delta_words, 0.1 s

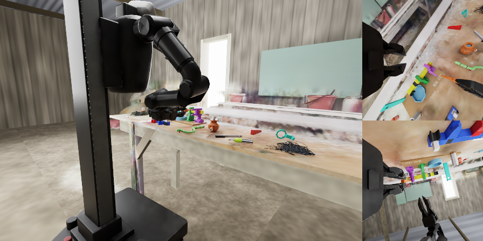R 27 149 1171, 61 1 79, 17 -98 -12, 12. L 133 21 1336, 45 88 16, -87 39 31, 26. Camera 258, 0 18 98, 100 0 0

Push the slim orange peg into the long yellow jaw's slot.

R right 6 down 7 away 7 tipnear 3 cw 5 tipright 3 close 12 L right 1 up 1 tipaway 0 open 1
